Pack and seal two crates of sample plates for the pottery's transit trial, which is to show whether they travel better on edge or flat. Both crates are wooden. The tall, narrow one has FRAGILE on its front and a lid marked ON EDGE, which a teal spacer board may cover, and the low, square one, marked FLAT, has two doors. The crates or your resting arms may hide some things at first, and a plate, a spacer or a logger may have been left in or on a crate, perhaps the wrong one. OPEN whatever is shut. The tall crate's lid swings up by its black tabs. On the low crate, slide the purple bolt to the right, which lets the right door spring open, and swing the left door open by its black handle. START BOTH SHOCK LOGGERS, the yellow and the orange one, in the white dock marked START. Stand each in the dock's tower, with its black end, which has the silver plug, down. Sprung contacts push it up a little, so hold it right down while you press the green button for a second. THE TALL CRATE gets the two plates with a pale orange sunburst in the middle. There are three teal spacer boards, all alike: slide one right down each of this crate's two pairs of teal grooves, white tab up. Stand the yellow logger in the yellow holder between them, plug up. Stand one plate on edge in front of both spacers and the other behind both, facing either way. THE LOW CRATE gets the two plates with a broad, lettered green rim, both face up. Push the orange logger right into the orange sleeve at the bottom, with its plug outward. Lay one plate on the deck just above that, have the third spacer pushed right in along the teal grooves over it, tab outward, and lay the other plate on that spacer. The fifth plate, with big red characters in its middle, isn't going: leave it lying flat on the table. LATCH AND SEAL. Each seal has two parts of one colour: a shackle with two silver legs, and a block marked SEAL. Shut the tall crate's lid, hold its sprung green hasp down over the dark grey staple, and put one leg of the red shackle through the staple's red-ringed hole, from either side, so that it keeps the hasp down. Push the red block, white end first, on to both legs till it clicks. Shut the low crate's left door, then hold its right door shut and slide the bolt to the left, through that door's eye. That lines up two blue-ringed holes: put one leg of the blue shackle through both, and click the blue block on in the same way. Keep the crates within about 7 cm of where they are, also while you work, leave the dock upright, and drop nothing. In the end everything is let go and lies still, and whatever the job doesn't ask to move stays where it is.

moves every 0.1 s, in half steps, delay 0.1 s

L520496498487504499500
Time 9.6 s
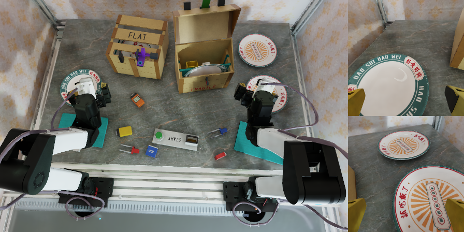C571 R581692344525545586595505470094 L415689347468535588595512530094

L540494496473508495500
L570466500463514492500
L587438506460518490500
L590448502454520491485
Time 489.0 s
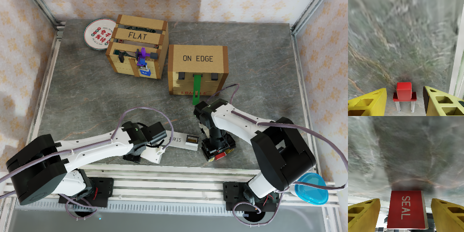C571 R543708280517589458592501539051 L463709284482598506474501403043

R498470503502500501460 L504506498497500498460
R497440510505502503463 L504506498498500499460
R496426511507502504463 L502506497498500499479
R504434521515494509463 L505476499500500496487
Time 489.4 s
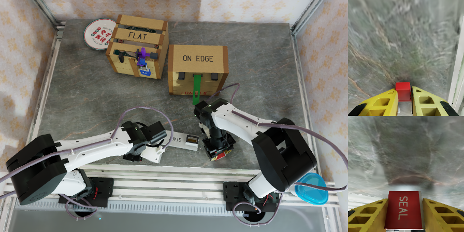C571 R543705280516590459592501539038 L463709285482598506475502403015

R518454520520488510490 L509446501501500494487
R526470518520484510490 L511430502501500494487
R527478525527480514490 L517426515505492484490
R523484532533476520490 L517436526506482475490
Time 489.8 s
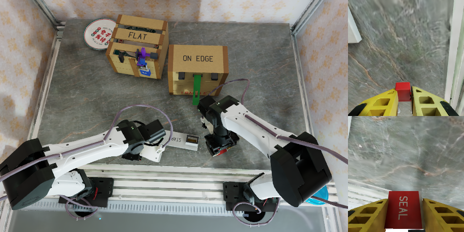C571 R543699283511594468591503541038 L464703286487599509475505403015

R514486546540474526490 L514452532504474470490
R507488558544472531490 L522462534504470463490
R500492566548472533490 L532468536503468460490
R498494569548470536490 L542472539503466455490
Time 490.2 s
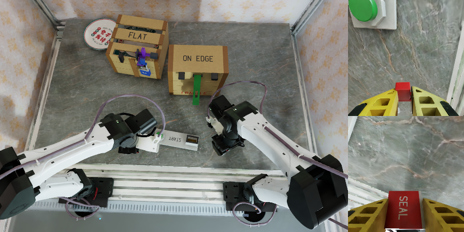C571 R547697286502598483587507549038 L464696291498599513489512401015

R493494570550470537490 L546478539500464453490
R489490573552468541490 L550480537499464451490
R483488574553468544490 L550480537498462450490
R482484576555468545490 L551480535496462449490
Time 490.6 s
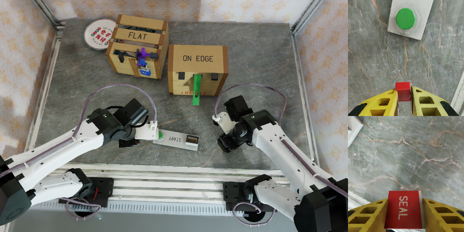C571 R550698291490599500581508558038 L466692297513598515511514402015

R481482578556468543490 L553476539495462450490
R480480579559468542490 L552474541495462450490
R482476580561468542490 L554472542494462452490
R484474581564468541490 L551472543494462452490
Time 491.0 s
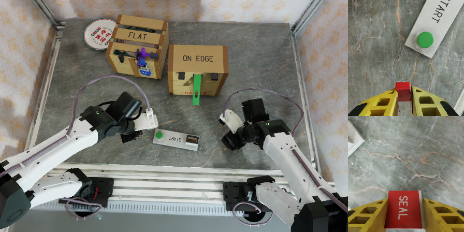C571 R552699297472595515574511566038 L469690303527595517533508406015

R485474580563468543490 L551478543490460454490
R484476577563468543490 L550486542489460456490
R485474575564468541490 L550490542488460458490
R487474572565468539490 L550494542486460457490
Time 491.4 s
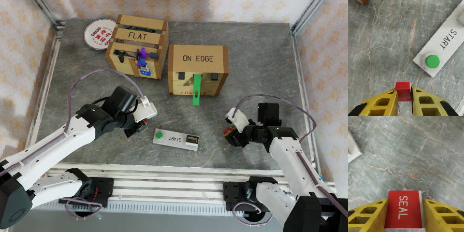C571 R553701302455584529568512573038 L473688309538590521553497415015

R491470569568470538490 L550492542486460457490
R494468569571472538490 L549490543486460457490
R499470564568474534490 L550486544489460456490
R503472560565476532490 L549484546489460456490
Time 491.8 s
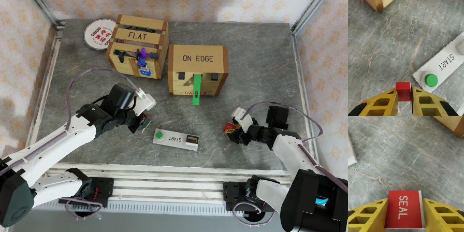C571 R554703307439569539561510579038 L476687313547585525568483429015

R503484553557482525490 L548484545489460456490
R502498543551484519490 L548484545487460455490
R496508530538488514490 L549486543491460457490
R496512523529490510490 L551486543491460460490
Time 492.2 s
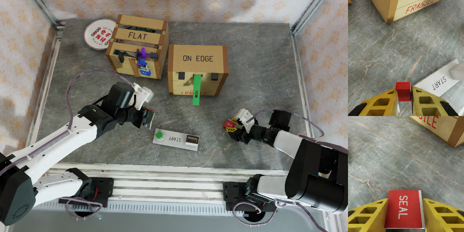C571 R555707311429555544556506582038 L478686318553579531578468446015

R498504520525492506490 L550484542494460459490
R502502513519496500490 L548482545494458459490
R504500509514498497490 L547482542495458457490
R505500508511500497490 L546482544495458457490
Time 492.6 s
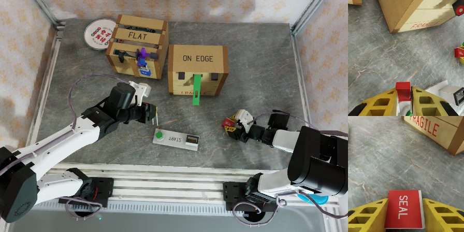C571 R554708313425548546553503585038 L481686322557573538582453467015

R505500508509500496490 L543480545495458457490
R505500508508500498490 L543478545498458457490
R505500508507500497490 L541478544498458457490
R505500508507500497490 L540478543501458456490
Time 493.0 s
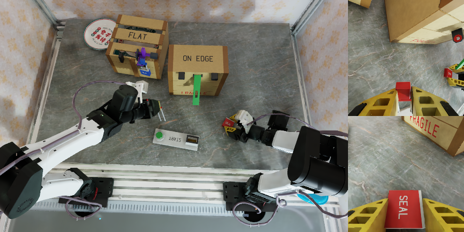C571 R554708313425548546553501585038 L484686326559566546579440487015

R506500506507500497490 L538478542501456456490
R506500506 L536476541502456454490
R504500505 L535474539504456454490
R504500505 L532472540506456452490
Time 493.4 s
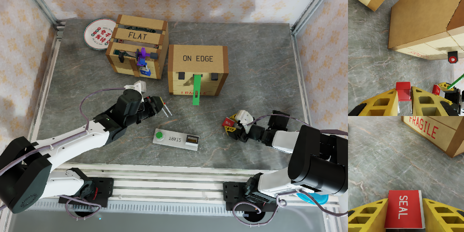C571 R554708313425547547553499585038 L486687330557560556569428506015

R503500502 L530472539507456453490
L528470538508456451490
L526470534510456452490
L524470533511456451490
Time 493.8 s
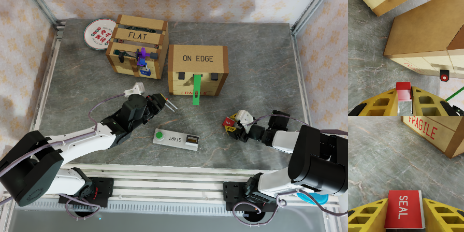C571 R555708313425547548553498585038 L488687333553552567554418520015

L521470531511456451490
L519470530514456450490
L517466529517456449490
L517462529520456447490
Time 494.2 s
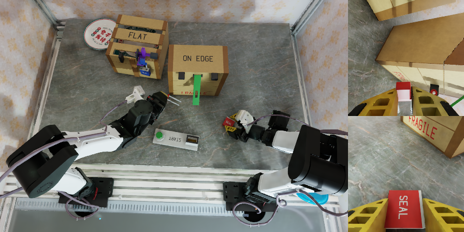C571 R555708313425547548553498585038 L489687336546542578535411528015

L521458527520458447490
L524456526522462448490
R498500499 L520460521520472459490
R498502499497500501490 L514462520519480469490
